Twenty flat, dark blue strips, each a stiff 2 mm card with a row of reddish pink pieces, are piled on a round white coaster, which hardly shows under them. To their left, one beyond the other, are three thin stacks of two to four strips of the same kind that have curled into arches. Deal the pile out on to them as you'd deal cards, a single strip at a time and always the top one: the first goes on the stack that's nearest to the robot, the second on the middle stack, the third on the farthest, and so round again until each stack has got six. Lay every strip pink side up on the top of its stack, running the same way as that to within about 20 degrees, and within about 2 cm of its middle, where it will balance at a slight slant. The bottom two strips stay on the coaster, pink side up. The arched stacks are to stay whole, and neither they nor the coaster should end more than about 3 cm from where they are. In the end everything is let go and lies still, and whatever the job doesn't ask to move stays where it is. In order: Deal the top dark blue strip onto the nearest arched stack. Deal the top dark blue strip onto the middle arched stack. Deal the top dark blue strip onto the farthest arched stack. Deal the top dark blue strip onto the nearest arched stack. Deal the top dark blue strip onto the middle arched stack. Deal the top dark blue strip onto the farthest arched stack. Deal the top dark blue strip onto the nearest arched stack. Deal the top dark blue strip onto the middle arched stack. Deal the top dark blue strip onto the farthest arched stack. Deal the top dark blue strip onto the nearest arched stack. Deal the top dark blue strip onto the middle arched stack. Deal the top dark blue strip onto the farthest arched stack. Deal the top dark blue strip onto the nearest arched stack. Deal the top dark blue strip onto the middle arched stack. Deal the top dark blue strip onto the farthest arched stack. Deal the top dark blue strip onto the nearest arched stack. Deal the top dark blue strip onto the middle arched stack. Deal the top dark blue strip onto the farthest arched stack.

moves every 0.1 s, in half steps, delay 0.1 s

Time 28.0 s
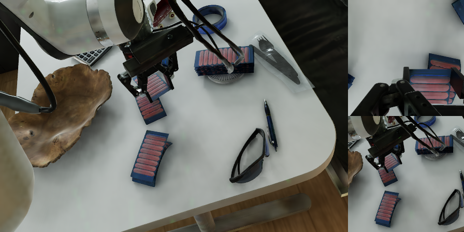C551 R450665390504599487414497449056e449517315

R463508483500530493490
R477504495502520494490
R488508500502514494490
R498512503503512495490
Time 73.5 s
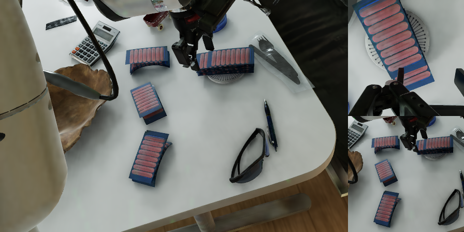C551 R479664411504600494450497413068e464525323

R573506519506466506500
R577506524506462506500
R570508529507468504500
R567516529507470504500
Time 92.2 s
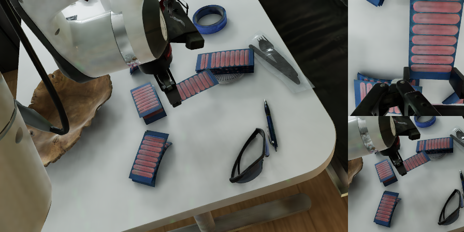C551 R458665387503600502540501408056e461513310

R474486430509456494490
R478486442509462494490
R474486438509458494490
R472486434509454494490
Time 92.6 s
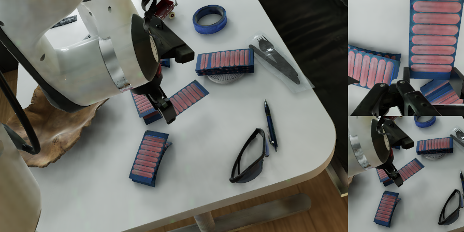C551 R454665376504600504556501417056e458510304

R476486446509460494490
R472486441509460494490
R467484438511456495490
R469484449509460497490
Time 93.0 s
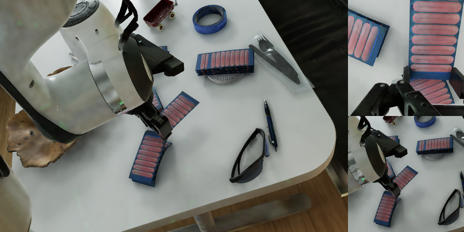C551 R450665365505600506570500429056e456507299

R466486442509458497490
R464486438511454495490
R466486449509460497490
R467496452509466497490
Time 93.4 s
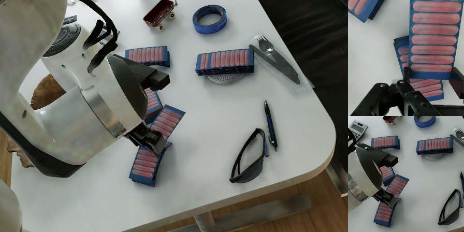C551 R445665354506600508583499445056e454505295

R469502460509468497490
R470508466510470499490
R473510472508476503490
R475518486505484503490
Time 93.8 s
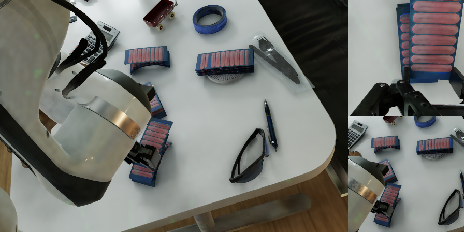C551 R442666346508599512591498459056e454504294

R479522498504488505490
R482526510504492505490
R483528518503494507490
R484530521501494506490
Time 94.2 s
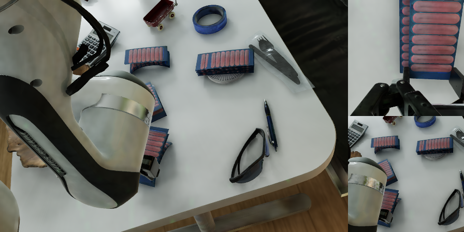C551 R441668342508599514593497465056e454505296

R485530519501494506490
R486528517501494506490
R489522517499496504490
R489516517
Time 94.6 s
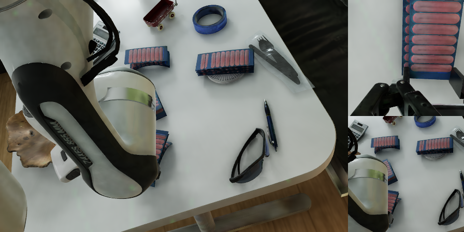C551 R441671343507599514594498466056e455508301

R489512517
R492508516
R492508516
R493508514
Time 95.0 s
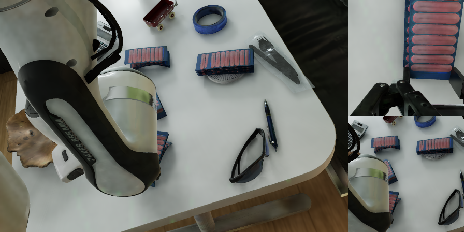C551 R440672343507599514594498467056e456509303

R492508512501498506514
R493506507499498504514
R495504504499498504514
R496500502501500503506
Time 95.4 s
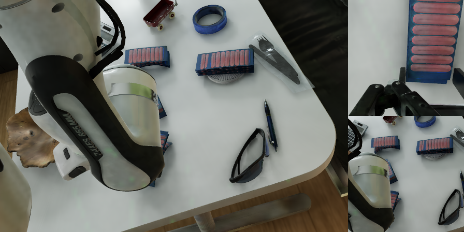C551 R440673345506599514594499467067e456509304

hold
hold
hold
hold
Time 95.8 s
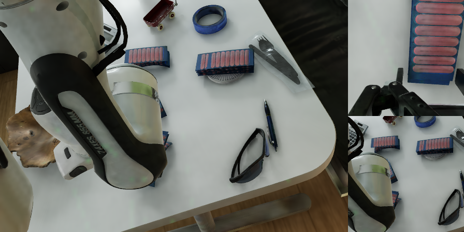C551 R439673345505599514595500467070e456510305

hold
hold
hold
hold
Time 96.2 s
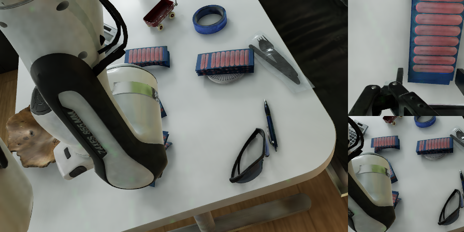C551 R439673345505599514594500467070e456510305

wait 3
R501480498
R502464497500504500500
R522452514497516501500
R543442526497526501500
R565454540497532501500
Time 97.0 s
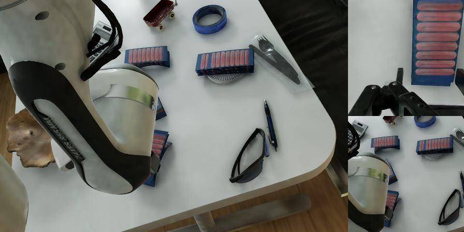C551 R439670348504599514593501463070e455508301

R579466547496538502500e500480452
R581480541494536501500
R582494539493534500500
R576504538490532501500
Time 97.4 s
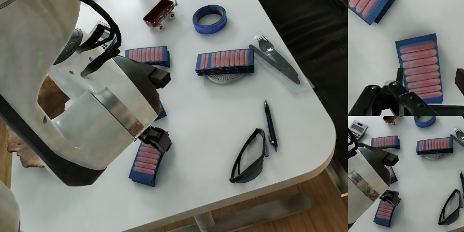C551 R448664358505599515584504446070e455505295

R565508540490530501500
R562512548491530503500
R559518553489532505500
R554524550488530507500
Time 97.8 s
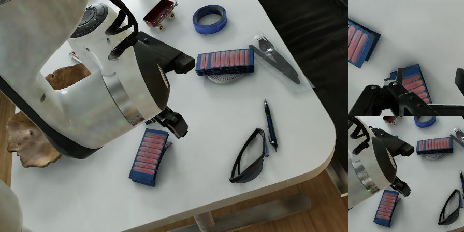C551 R459661366507599514573504432070e457505295

R556526553487532508500
R555528555487534508500
R550528552487530508500
R549528556487532508500
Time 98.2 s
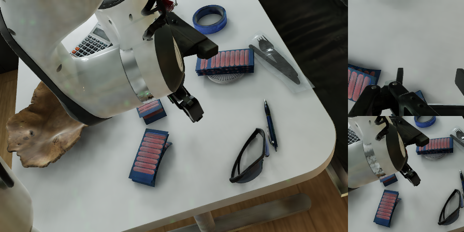C551 R469661375508599512560505420070e461507299

R551528557486536510500
R548528555488534511500
R551530557488536511500
R553532558488538511500
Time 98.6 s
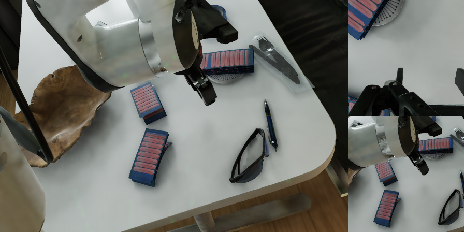C551 R478661385507599510546505412070e465510304

R547532552488536511500
R548532555488538511500
R551532557488540511500
R546532554490536512500
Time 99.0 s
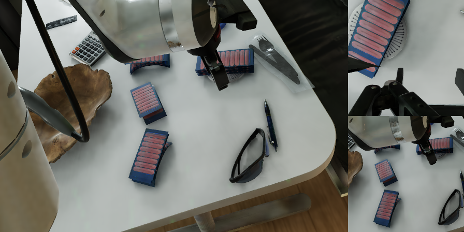C551 R487660394507600507530505405070e469514309

R546534557490536512500
R547536560490538512500
R543536555490536512500
R540542552490534512500
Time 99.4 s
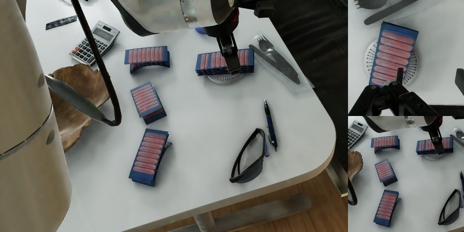C551 R496660404506600506512505401070e472519314

R531546547488530514500
R524548540490528512500
R516548534490524512500
R508546524490518512500
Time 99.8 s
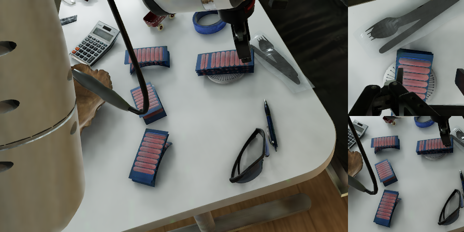C551 R504661411505600504497504400070e476524319

R497548515491514511500
R491550506491510511500
R487552501491506511500e517538525
R485552497491506511500
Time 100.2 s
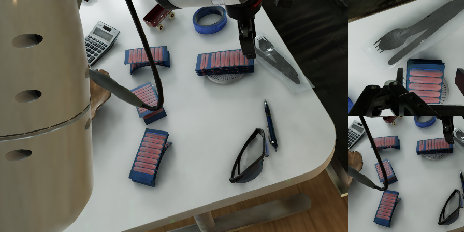C551 R507664415504600504491504400070e478528322

R485552497492504509500
R486550496492504509500
R486546496492504509500
R486540496492502509500
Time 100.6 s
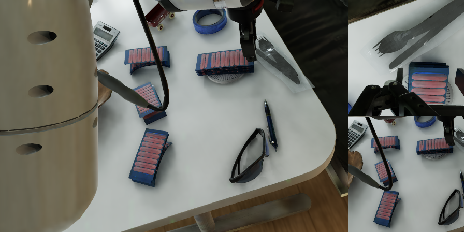C551 R507667416503600503489503401070e479531323

R486536493493502507500
R485532490493502507500
R485532490493502507500
R485530490493500507500
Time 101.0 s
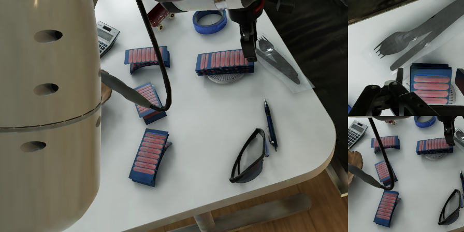C551 R507668416503600503489503401070e479532324

R486528493493500507500
R488520497496500507500
R490510501
R493500503
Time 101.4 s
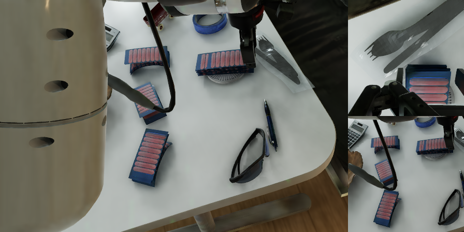C551 R506672415501600500488500401070e480534325

R497496501
R498494499
R499496497
R501496496
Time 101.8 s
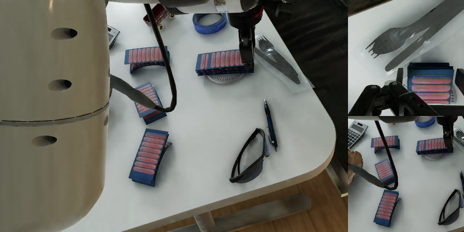C551 R505672415500600500488500401070e480534326

R501496496
R501496496
R501496496
R501496496
R501496496
R501496496500500500493
R501496496500500500493
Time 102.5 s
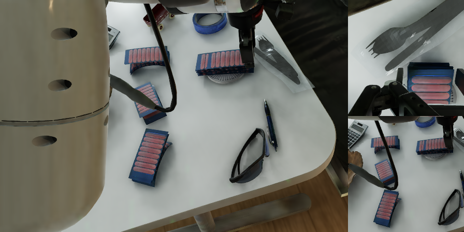C551 R505672415500600500489500401070e480534326

R499498494500500500475
R498498496500500500480
R498500496500500500482
R498500496500500500489
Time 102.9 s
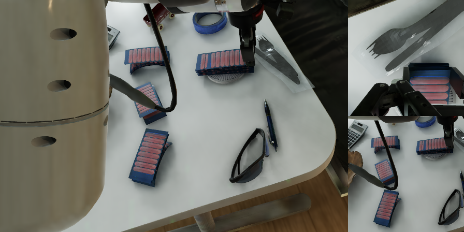C551 R506672415500600500489500401056e480534326

R498494496500500500489
R498486496500500500489
R498476499
R500468500
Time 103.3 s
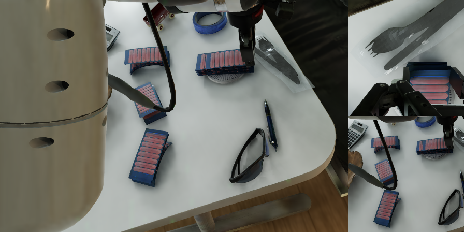C551 R505671415500600500489500401056e480533325

R500470500
R500476500
R499486497
R499494497
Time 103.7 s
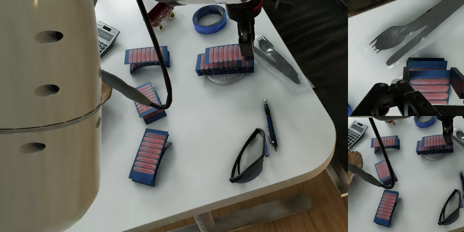C551 R505667415500600500489500401056e479531324

hold
hold
hold
hold
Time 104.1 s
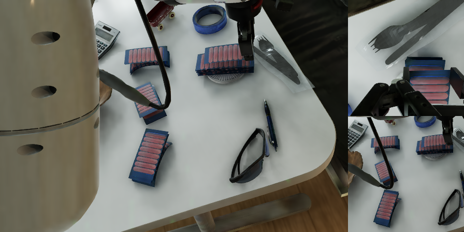C551 R505666415500600500489500401056e479530323

hold
R486496496500508500490
R473494490499514497490
R448488478498528496490
R427484469497538493490
R437484476497534493490
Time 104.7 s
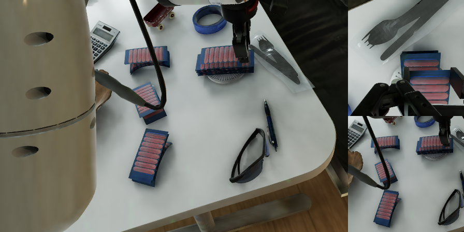C551 R501666413499600498482498402056e477529322

R435486472498536492490
R435488467499542490490
R454492472501536491490
R447494472502538489490
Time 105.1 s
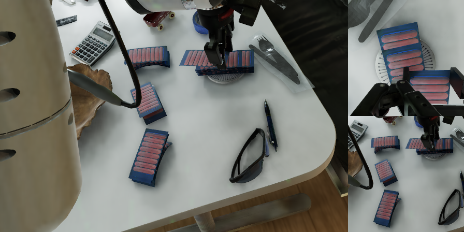C551 R490664408500600495466496406056e471525321

R440496470500542488490
R453496476501536491490
R444496475501538491490
R438496474502542489490
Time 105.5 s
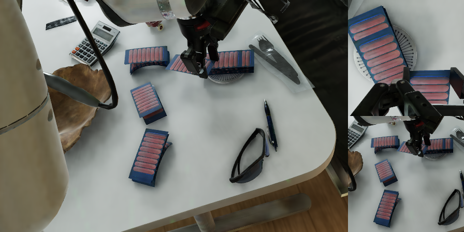C551 R480664403502600493450495414056e466521319

R453496481502536489490
R445496478502538489490
R439494477502542489490
R452494483503536492490
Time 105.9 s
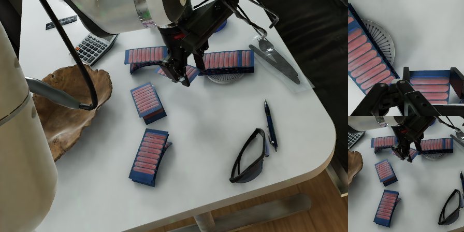C551 R470664399503600491435495424056e461519318

R444494480503538492490
R439494477501542491490
R453496484503534492490
R444496480501538491490
